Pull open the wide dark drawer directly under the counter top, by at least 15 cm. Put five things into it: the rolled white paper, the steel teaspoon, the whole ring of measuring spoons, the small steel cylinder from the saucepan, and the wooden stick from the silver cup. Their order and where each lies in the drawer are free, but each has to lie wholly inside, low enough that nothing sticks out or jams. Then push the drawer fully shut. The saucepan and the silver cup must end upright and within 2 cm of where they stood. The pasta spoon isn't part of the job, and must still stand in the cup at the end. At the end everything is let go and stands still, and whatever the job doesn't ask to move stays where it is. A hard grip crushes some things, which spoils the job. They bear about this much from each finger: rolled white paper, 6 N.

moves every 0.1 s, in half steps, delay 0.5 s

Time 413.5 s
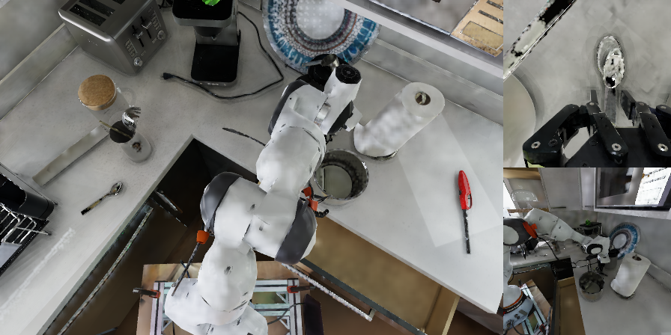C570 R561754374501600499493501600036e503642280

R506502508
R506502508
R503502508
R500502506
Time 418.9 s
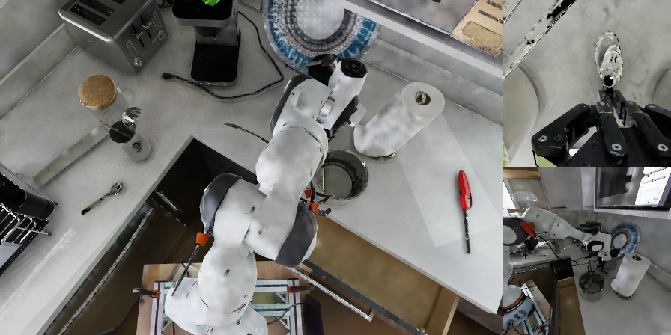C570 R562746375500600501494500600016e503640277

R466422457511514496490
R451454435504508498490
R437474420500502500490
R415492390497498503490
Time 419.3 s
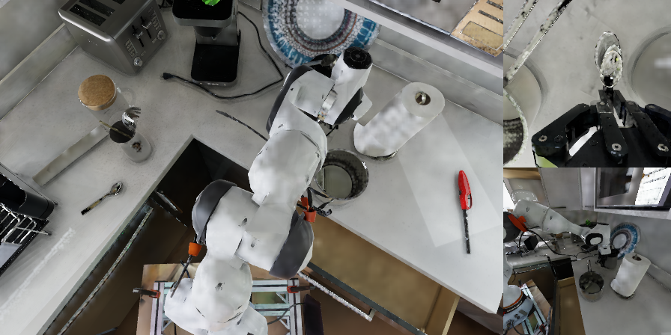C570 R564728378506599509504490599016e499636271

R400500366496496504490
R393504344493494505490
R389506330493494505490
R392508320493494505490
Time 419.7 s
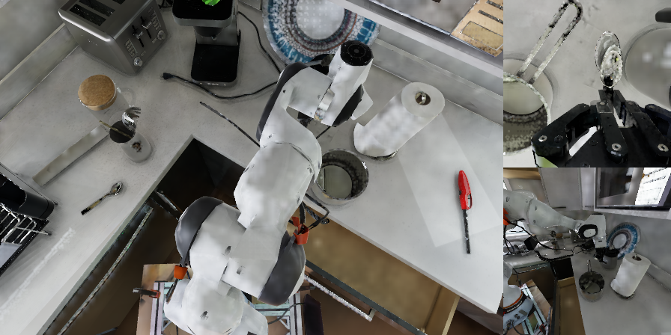C570 R557718370508599511510488599016e493629259

R398508314496492504490
R411518320496492504490
R420526328496492504490
R435544350497492503490
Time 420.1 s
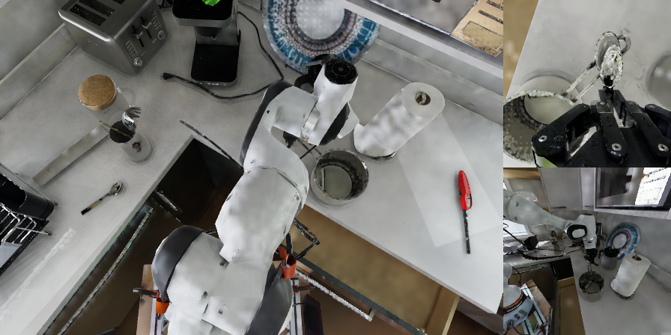C570 R546720353505600507508493599016e487624246

R449560370497492503490
R462584397499492501490
R472602420503492500490
R484630449507494498490
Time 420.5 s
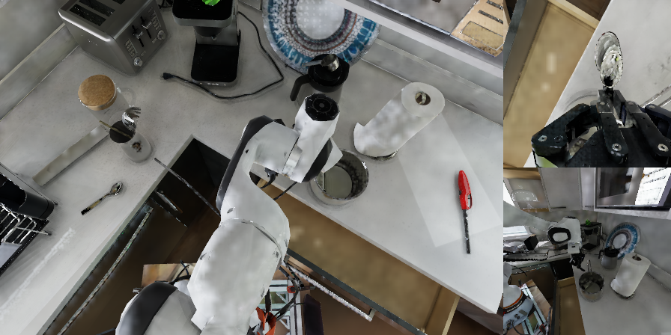C570 R532724325501600500506499600016e479623225

R492652466508494497490
R500668482507494498490
R508676494504494498490
R513670501
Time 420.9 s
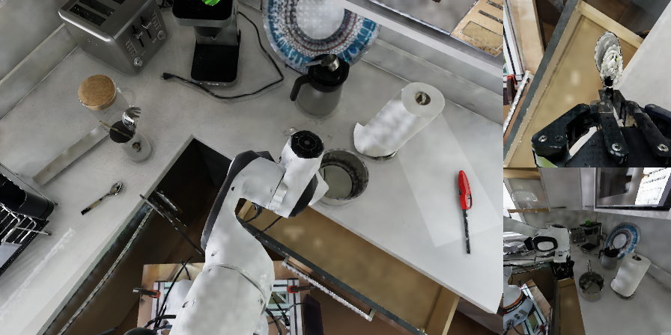C570 R525735310499600497505503600016e475624216

R515664508
R513648512
R512636513
R514610515
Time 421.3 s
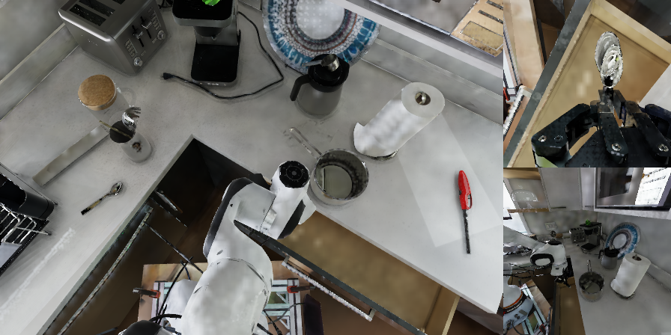C570 R523758305500600500504500600016e479623223

R515590516
R517566520
R514552520
R513542519
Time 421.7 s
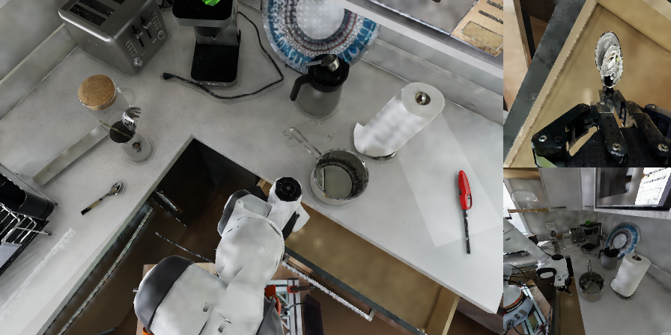C570 R522780304499600499503501600016e487624244

R512536516
R514524515
R515514513
R514506515504500498518
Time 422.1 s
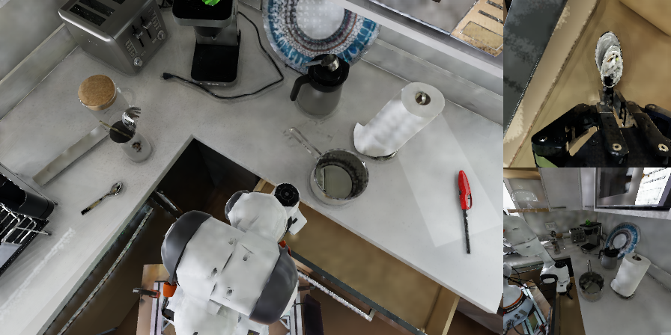C570 R523791304499600498503502600016e492628259

R512502513504500498518
R512500513505500497518
R511500512504500498510
R509502508
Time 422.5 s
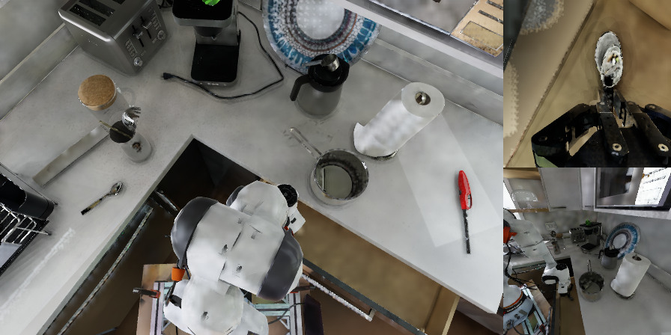C570 R523796304499600497503503600016e495631265

R506502505
R503502503
hold
hold
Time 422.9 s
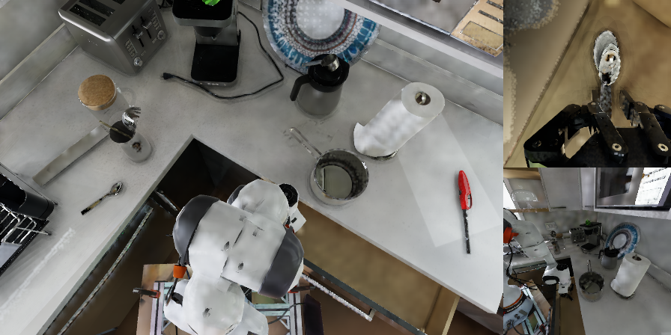C570 R524796305500600499503501600034e495631266

hold
hold
hold
hold
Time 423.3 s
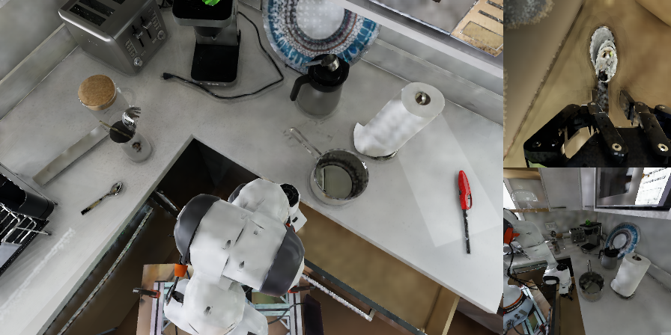C570 R524796306500600499503501600034e495632266

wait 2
R500478500
R500456500
R499418499
R496384496
R490358494500500503500
R484344488502500504500
R500500500500500500500
hold
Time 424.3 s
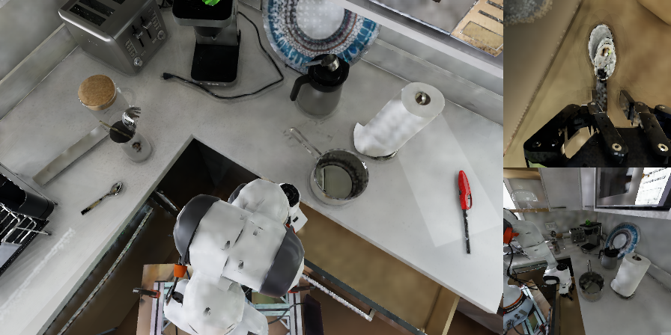C570 R526794307501600500502500600034e494631264

R504504504
R503502503
hold
hold
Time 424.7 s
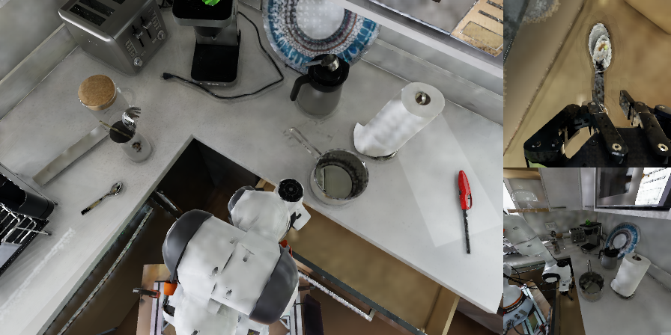C570 R525788306499600498501502600034e492628258

Re499500501
R500500500e500500500
Re500500500
Re500500500
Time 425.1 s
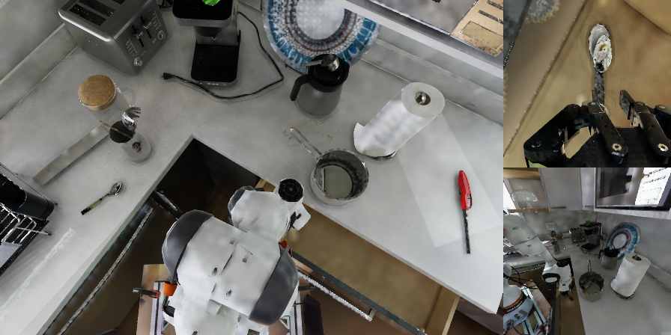C570 R526788307500600499501501600034e492627257

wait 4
R494496489500496500500
R487492481503494500500
R487478478503492500500
R484464475503490500500
R487432478503488500500
R489408482501488501500
R487388481500490503500
R487376481502490504500
R494354479504484514512
R500336476507478525512
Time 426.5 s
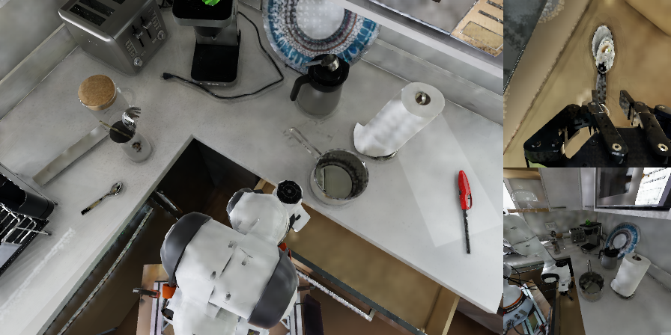C570 R525786306501600500497500600034e491626253

R517318481509470535509
R528306490512466540500
R539310505514462544500
R546322514513460546500
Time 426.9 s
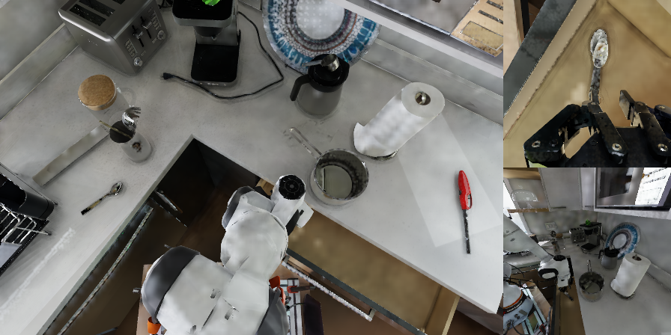C570 R525769306497600500489499599041e485623234

R559350530512454540500
R569376542511450536500
R583410557517432523500
R594434569525414511500
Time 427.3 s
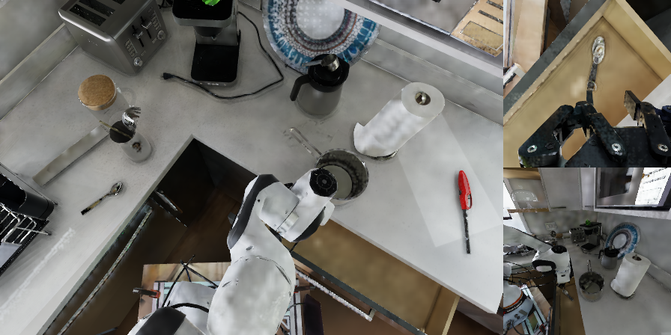C570 R531742305478597505475490596046e483623219

R601458579527406503500
R603470583530404500500
R600490580528410498500
R595504573527414500500
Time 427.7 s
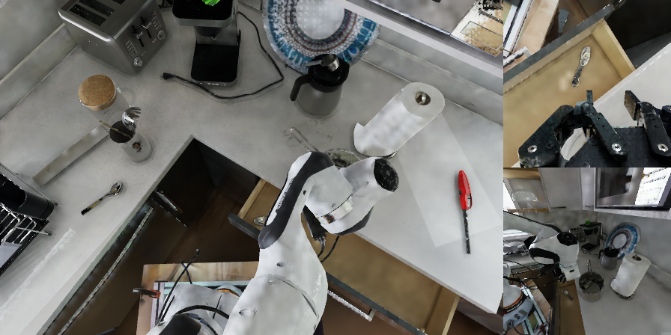C570 R541722311462592508452473584046e488623223

R583522557523426499500
R572532545518436500500
R557532529514450502500
R544526517510462504500
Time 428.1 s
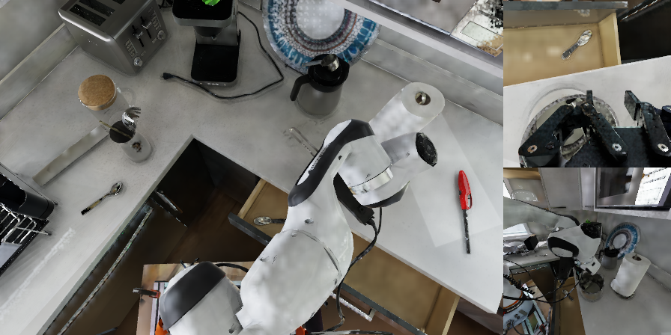C570 R553717321461592507423463552046e493624238

R529514507506476502500
R516502500503486505500
R507492498502494504500
R503488497500496506500
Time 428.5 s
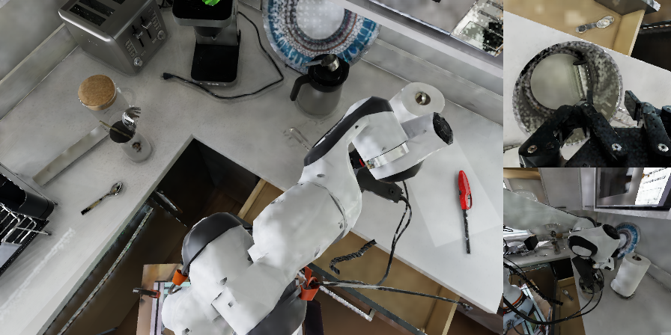C570 R564723330461592505409461516046e498628256

R501490496
R500492494
R501496496
hold
